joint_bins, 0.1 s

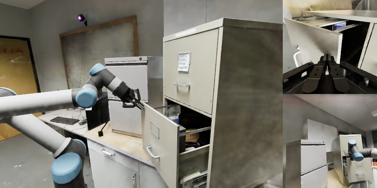R joints -222 -130 128 -134 -101 -94, 329 -177 417, 40 -61 -68, 57 -42 71, 1. Camera -263 -572 650, 82 53 -23, 54 -84 -4

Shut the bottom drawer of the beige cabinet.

128 132 127 126 128 128 0
